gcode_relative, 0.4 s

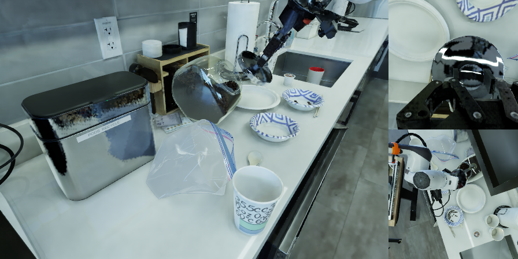R 585 68 209, 38 25 -89, -55 83 -1, 42. Camera 77 558 410, 74 -38 -55, -45 -89 0

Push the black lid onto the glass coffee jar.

G91 G1 X16.6 Y29.8 Z-5.5 A1.5 B-2.2 C-0.1 S1.8
